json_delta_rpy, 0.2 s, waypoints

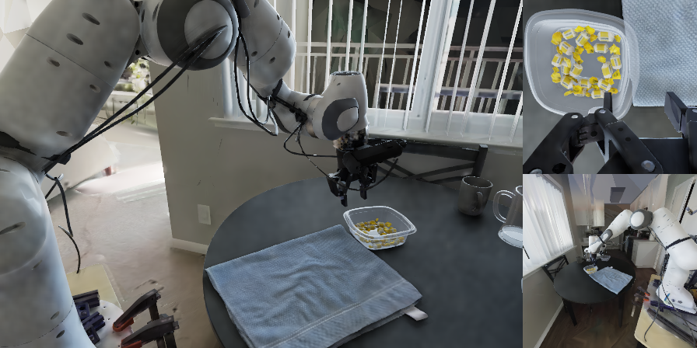R 744 47 143, 19 -5 -98, -95 26 -19, 53. Camera 62 -502 602, 51 75 -42, 82 -57 0

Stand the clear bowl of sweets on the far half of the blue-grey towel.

{"arm": {"position": {"x": 2.1, "y": 2.1, "z": -12.3}, "rotation": {"roll": -0.2, "pitch": 0.3, "yaw": -1.3}, "grip": 0.63}}
